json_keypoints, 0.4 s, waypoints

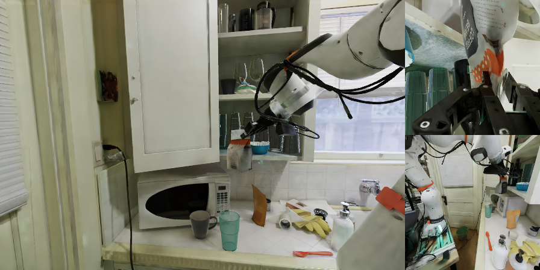R 567 -183 471, 75 27 -60, -26 96 11, 22. Camera -83 414 569, 86 -50 -10, -50 -86 -2
{"arm": {"points": [476.3, -215.5, 543.3, 572.1, -203.4, 469.0, 561.1, -162.7, 473.5]}}

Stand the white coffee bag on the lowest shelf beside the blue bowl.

{"arm": {"points": [484.4, -197.4, 613.4, 578.5, -180.9, 540.2, 574.8, -161.4, 542.5]}}
